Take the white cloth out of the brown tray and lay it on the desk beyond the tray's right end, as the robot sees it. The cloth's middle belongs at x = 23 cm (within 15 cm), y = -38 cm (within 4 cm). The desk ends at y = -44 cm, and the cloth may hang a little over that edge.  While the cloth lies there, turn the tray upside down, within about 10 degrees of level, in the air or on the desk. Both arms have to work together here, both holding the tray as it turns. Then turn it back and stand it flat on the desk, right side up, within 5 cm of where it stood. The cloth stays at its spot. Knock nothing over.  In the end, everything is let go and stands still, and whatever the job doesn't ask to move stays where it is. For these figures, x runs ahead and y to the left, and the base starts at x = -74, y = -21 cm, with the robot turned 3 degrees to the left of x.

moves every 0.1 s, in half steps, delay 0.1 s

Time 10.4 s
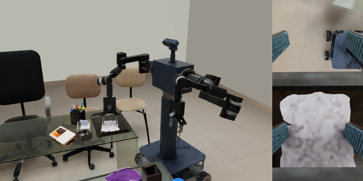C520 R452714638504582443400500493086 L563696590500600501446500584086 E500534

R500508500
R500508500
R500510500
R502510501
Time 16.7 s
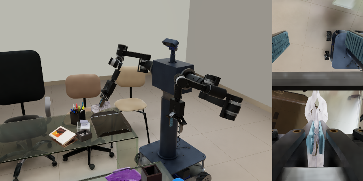C520 R427695689454584473448499586007 L563696590500600501446500584086 E500534

R488504523498514503494
R488504523498514503494 L500500500500484500500
R490504524498514503494 L500500500500468500500
R488506523498516503494 L500500500500448500500
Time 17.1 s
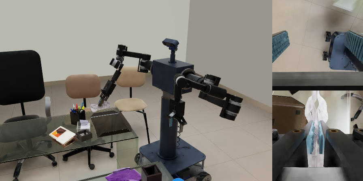C520 R424696694449583477458500591007 L563696590500600501438500579086 E500534

R489508521498514503494 L500500500500430500500
R490512520499506502494 L500500500500430500500
R490514520 L500500500500430500500
R490518520 L500500500500428500500
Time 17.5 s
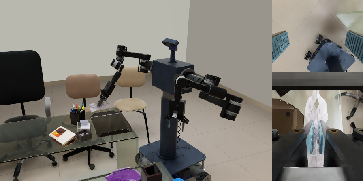C520 R422698699446582480466500594007 L563696590500600501407500537086 E500534

R492520516 L500500500500430500500
R494522513 L500500500501430498500
R494522513 L500500500501428498500
R494524510 L500500500500430500500
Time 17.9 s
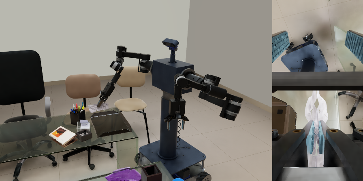C520 R420702702446582480466500594007 L563696590500600501402500480086 E500534

R496526507 L500500500500430500500
R499526506 L500500500500428500500
R499526506 L500500500500430500500
R497526505 L500500500500430500500
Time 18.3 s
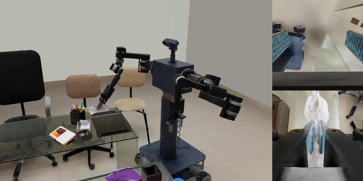C520 R420707704446582480465500594007 L563696590500600501428500430086 E500534

R497526505 L500500500500430500500
R500520504 L500500500500430500500
R501514503 L500500500501428498500
R500510500500502500517 L500500500501428498500
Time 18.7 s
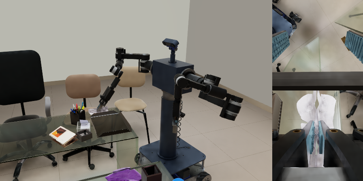C520 R419712705446582480465500594007 L563696590500600501478501402086 E500534

R498506499500502500517 L500498500500430500500
R498504499500500500531 L500500500500430500500
R500504500500500500521 L500500500500430500500
R497506501500500500529 L500500500498430499500
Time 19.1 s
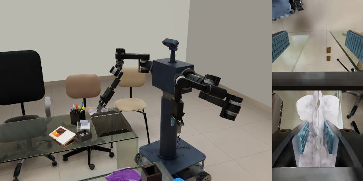C520 R419713704445581480465500594031 L563696590500600501534501406086 E500534

R497506501500500500520 L501500498498428499500
R497508501501500498529 L500500500500436500500
R496508500501500498520 L500500500500444500500
R498490499498500499513 L491488506512458503460
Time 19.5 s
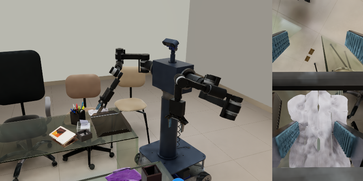C520 R418714704446581480465500594063 L563696590500600500578500437086 E500534

R500470500 L483478513522472507460
R508446495501492498500 L468466520525472506470
R518430490502482497500 L456456529526474504490
R536428480500472493476 L446450534526476504507
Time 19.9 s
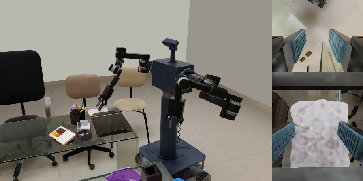C520 R420707703448583478461500592070 L558691594495599515591511459040 E500534

R551430471500466493476 L438446539527474502500
R559436466499466494483 L437444541528474501500
R563442464497464493500 L437446541528476501500
R534468479498480496505 L464470524515488502500
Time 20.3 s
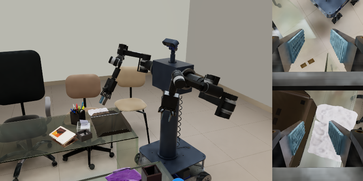C520 R431693697460585466438502579042 L545679602489594533597518482044 E500534

R508492495 L491494506
hold
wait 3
L487504506503498499500
L450514523513494498500
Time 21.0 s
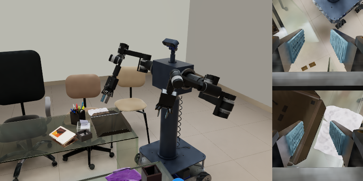C520 R434690695462585463434504575044 L541677604487592537597520486044 E500534

L407528548525486497500
L372542574536480494500
L350556590542474493500
L344570599544470490500
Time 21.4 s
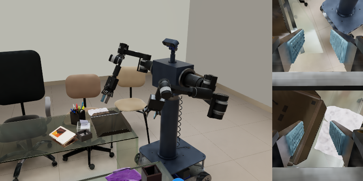C520 R434690695462585463434504575044 L519684616483583554598519503044 E500534

L355576601544470485500
L374572596540470485500
L403560576529476487500
L444538545517486492500
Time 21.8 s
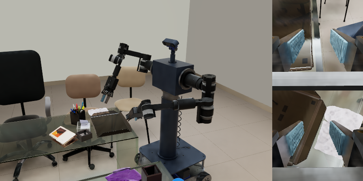C520 R434690695462585463434504575044 L489699635475565572595504530044 E500534

L481516519507494497500
L498504503
hold
hold
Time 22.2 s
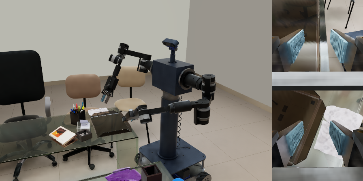C520 R434690695462585463434504575044 L484702639473562574594500534044 E500534

hold
R500500500
R507506497501494498500
R516512493502488497500
R524518491503484495500
R530524490503478495500
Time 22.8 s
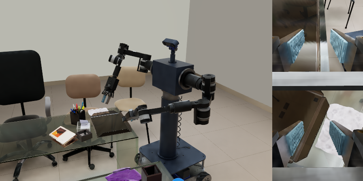C520 R436692695466586462430504571044 L484702639473562574594500534044 E500534

R536526487501474494500
R542528486502470492500
R545528483500468493500
R548528483498466492500
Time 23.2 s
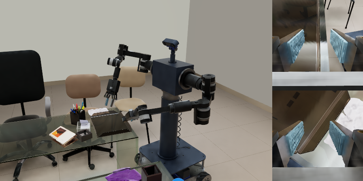C520 R444697692478588457416506554044 L484702639473562574594500534044 E500534

R550526484495464492500
R552522480493464493500
R550518479491464495500
R548514480489466495500
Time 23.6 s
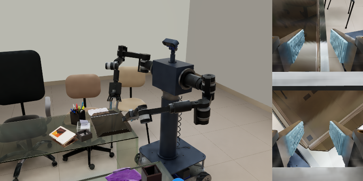C520 R455702687495586450404511528044 L484702639473562574594500534044 E500534

R545510481488466497500
R543508480485468498500
R539504479483470497500
R530500481484472499500
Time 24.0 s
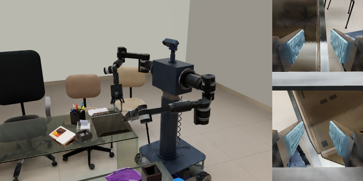C520 R465704683511581442401513500044 L484702639473562574594500534044 E500534

R526498481483476501500
R520496482482478503500
R514496485482482503500
R511496486482486503500
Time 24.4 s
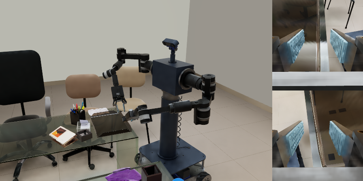C520 R470703679521573434403509479044 L484702639473562574594500534044 E500534

R506496487483488504500
R504496490488490504500
R501496491489492503500
R500498493491494504500
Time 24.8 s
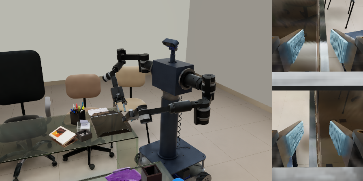C520 R472702676525565429405503469044 L484702639473562574594500534044 E500534

R499498497493496503500
R499498497
hold
hold
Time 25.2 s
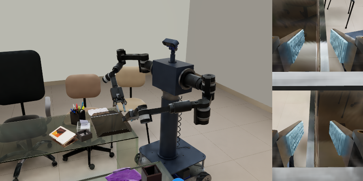C520 R472702675526563427406500467044 L484702639473562574594500534044 E500534

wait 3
R502512501 L502512501
R502524501 L503522502
R501522503 L503522502
R501520503 L502520501
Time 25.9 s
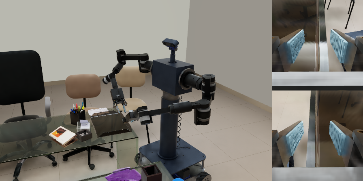C520 R472704675526563427406500467044 L484705640473562574594500534044 E500534

R502520501 L502518501
R503520502 L502518501
R502516501 L502516501
R502514501 L502514501501502498500
